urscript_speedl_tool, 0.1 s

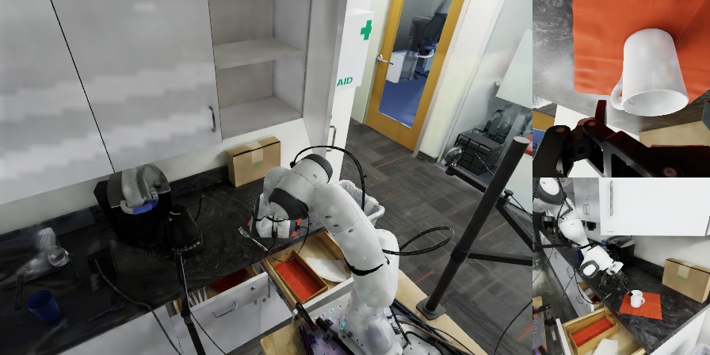R 81 1054 1115, 7 75 66, -99 0 11, 88. Camera 1360, 0 61 80, 100 0 0

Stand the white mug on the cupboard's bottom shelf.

speedl(in_tool([0.006, 0.004, 0.073, 0.03, 0.00, 0.02]), a=5)
rq_move(0)
